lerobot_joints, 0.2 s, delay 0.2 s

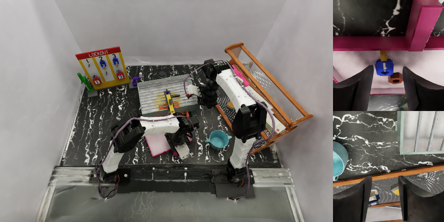R joints 18 108 104 -85 -15 -81, 332 -188 165, -6 25 -97, 99 17 -1, 44. L joints -64 118 85 -58 0 91, 198 -18 19, -1 3 -100, -43 90 3, 48. Camera -192 2 962, 51 2 -86, 1 -100 -2
{"right_j1.pos": 17.6, "right_j2.pos": 108.0, "right_j3.pos": 104.1, "right_j4.pos": -84.7, "right_j5.pos": -14.8, "right_j6.pos": -81.4, "right_grip.pos": 48, "left_j1.pos": -63.9, "left_j2.pos": 118.5, "left_j3.pos": 84.9, "left_j4.pos": -58.0, "left_j5.pos": -0.4, "left_j6.pos": 90.7, "left_grip.pos": 52}

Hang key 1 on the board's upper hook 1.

{"right_j1.pos": 17.6, "right_j2.pos": 108.0, "right_j3.pos": 104.1, "right_j4.pos": -84.7, "right_j5.pos": -14.8, "right_j6.pos": -81.4, "right_grip.pos": 48, "left_j1.pos": -63.9, "left_j2.pos": 118.5, "left_j3.pos": 85.2, "left_j4.pos": -57.5, "left_j5.pos": 0.1, "left_j6.pos": 91.2, "left_grip.pos": 0}
